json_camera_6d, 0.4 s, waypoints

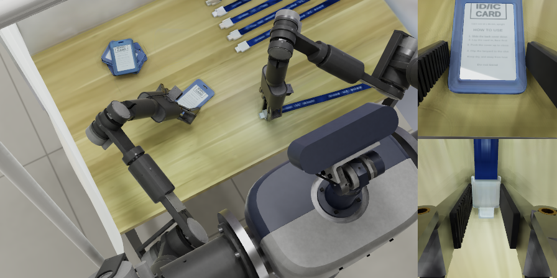R 163 -75 1644, 1 37 93, 30 89 -35, 25. L -59 -102 1662, 43 -12 89, 71 65 -26, 67. Camera 1518, 0 -37 -93
{"right": {"position": [0.163, -0.075, 1.644], "rotation": [0.953, -0.287, 0.100, 0.303, 0.885, -0.352], "gripper": 0.025}, "left": {"position": [-0.059, -0.102, 1.662], "rotation": [0.550, -0.748, -0.371, 0.713, 0.652, -0.258], "gripper": 0.067}}

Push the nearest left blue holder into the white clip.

{"right": {"position": [0.163, -0.075, 1.644], "rotation": [0.953, -0.287, 0.099, 0.303, 0.885, -0.353], "gripper": 0.015}, "left": {"position": [-0.060, -0.116, 1.622], "rotation": [0.548, -0.749, -0.371, 0.715, 0.650, -0.256], "gripper": 0.058}}
